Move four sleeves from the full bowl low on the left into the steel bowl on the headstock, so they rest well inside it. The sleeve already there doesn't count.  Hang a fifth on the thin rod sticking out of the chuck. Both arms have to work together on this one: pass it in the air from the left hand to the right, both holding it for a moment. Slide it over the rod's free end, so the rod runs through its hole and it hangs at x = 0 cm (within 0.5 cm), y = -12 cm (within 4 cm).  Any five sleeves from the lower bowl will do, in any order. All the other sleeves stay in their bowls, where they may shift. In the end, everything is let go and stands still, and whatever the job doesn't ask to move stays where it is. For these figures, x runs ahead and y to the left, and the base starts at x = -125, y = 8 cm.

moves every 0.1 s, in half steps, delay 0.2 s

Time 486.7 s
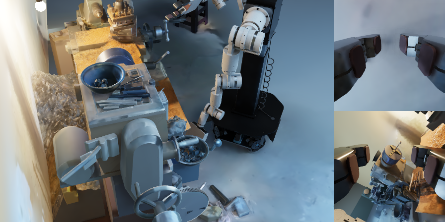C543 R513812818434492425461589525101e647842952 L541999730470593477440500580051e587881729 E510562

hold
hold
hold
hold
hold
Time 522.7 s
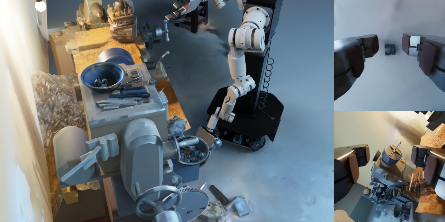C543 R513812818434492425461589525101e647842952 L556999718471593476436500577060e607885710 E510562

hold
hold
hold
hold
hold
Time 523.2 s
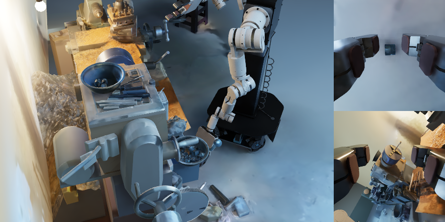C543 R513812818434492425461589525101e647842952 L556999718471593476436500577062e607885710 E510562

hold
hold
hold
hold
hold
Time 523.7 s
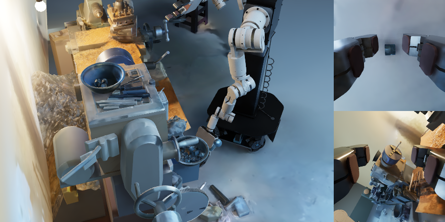C543 R513812818434492425461589525101e647842952 L556999718471593476436500577060e607885710 E510562

hold
hold
hold
L502504499500498500483
L502506501500498500481
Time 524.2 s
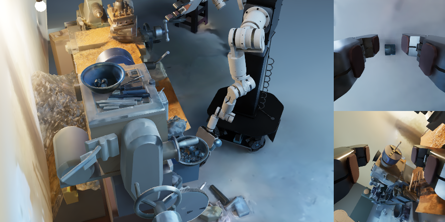C543 R513812818434492425461589525101e647842952 L556999718471593476436500577062e607885710 E510562

L502506501
L503506503
L503506503500500500505
L501506504
L499506502
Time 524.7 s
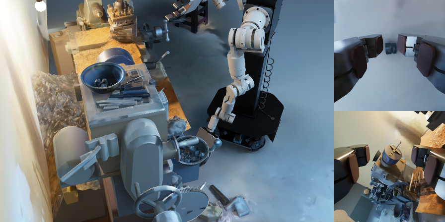C543 R513812818434492425461589525101e647842952 L558999717471593475435500576042e605885713 E510562

L499504502
L501504502500500500505
L501506502
L499506502
hold
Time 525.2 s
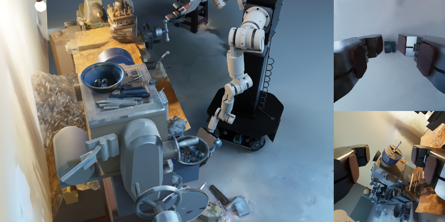C543 R513812818434492425461589525101e647842952 L558999718471593475435500576041e603885716 E510562

L500502500e500500508
L500504500
L502506499
L499506502
L501508502
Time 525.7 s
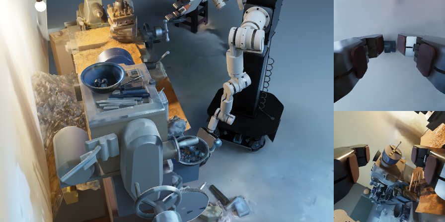C543 R513812818434492425461589525101e647842952 L558999718471593475435500576040e602884718 E510562

L502506499
hold
hold
hold
hold
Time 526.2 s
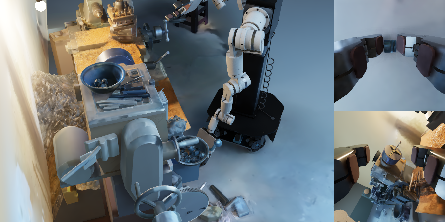C543 R513812818434492425461589525101e647843952 L558999718471593476435500576041e602885718 E510562

hold
hold
hold
hold
hold
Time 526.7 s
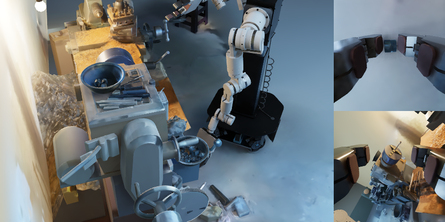C543 R513812818434492425461589525101e647842952 L558999718471593476435500576043e602885718 E510562

hold
hold
hold
hold
hold
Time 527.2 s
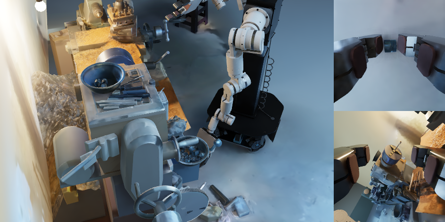C543 R513812818434492425461589525101e647842952 L558999718471593476435500576042e602885718 E510562

hold
hold
hold
hold
hold
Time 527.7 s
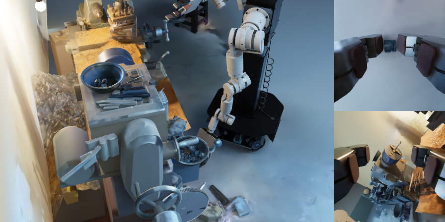C543 R513812818434492425461589525101e647842952 L558999718471593476435500576041e602885718 E510562

hold
hold
hold
hold
hold
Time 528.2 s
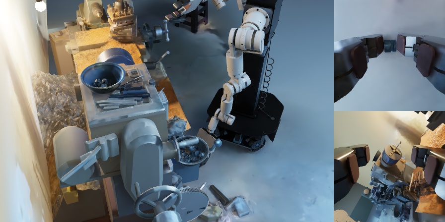C543 R513812818434492425461589525101e647842952 L558999718471593476435500576040e602885718 E510562

hold
hold
hold
hold
hold
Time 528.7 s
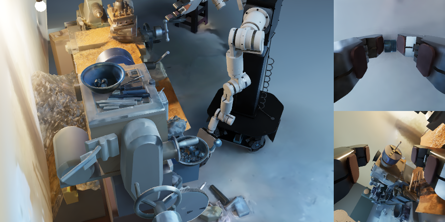C543 R513812818434492425461589525101e647842952 L558999718471593476435500576043e602885718 E510562

hold
hold
hold
hold
hold
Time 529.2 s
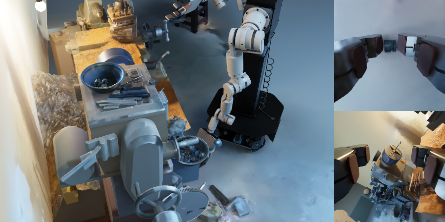C543 R513812818434492425461589525101e647842952 L558999718471593476435500576043e602885718 E510562

hold
hold
hold
hold
hold
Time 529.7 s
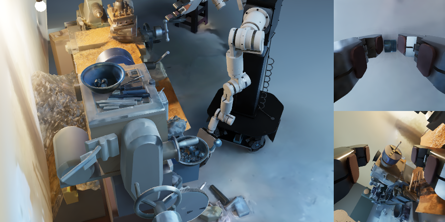C543 R513812818434492425461589525101e647842952 L558999718471593476435500576041e602885718 E510562

hold
hold
hold
hold
hold
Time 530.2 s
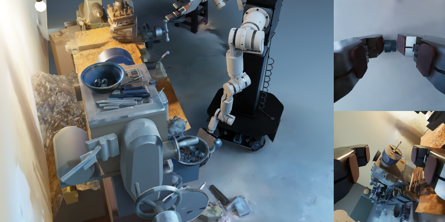C543 R513812818434492425461589525101e647842952 L558999718471593476435500576039e602885718 E510562

hold
hold
hold
hold
hold
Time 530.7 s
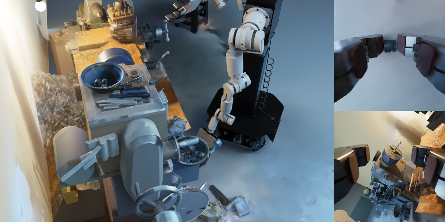C543 R513812818434492425461589525101e647842952 L558999718471593476435500576041e602885718 E510562

hold
hold
hold
hold
hold
